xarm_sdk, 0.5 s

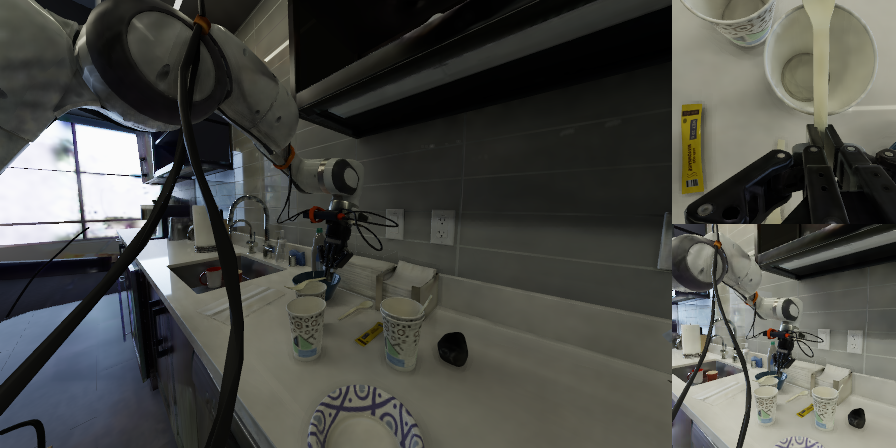R 615 59 128, -32 1 -95, 3 100 0, 8. Camera 186 -359 340, 74 67 -10, 67 -74 0
arm.set_servo_cartesian([614.9, 59.0, 128.1, 179.9, -18.9, 178.1])
arm.set_gripper_position(82)

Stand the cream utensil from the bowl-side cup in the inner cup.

arm.set_servo_cartesian([573.8, 5.1, 192.1, 193.4, -5.2, 164.7])
arm.set_gripper_position(2)
